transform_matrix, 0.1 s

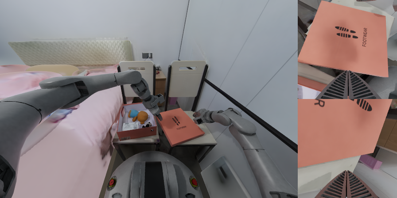R 570 -392 78, 69 -2 -72, 65 44 62, 0. L 475 -71 135, 4 -43 -90, -88 -45 17, 0. Base. Camera 44 24 653, 81 0 -59, 0 -100 0
right matrix: -0.301 0.654 0.694 0.570 0.899 0.437 -0.022 -0.392 -0.318 0.617 -0.720 0.078; gripper: 0.000
left matrix: 0.478 -0.877 0.042 0.475 -0.784 -0.448 -0.430 -0.071 0.396 0.172 -0.902 0.135; gripper: 0.000
base: 0.000 0.000 0.000

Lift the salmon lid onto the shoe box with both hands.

right matrix: -0.301 0.654 0.694 0.570 0.899 0.438 -0.022 -0.393 -0.318 0.617 -0.720 0.076
left matrix: 0.419 -0.908 -0.019 0.466 -0.878 -0.400 -0.262 -0.072 0.231 0.127 -0.965 0.099
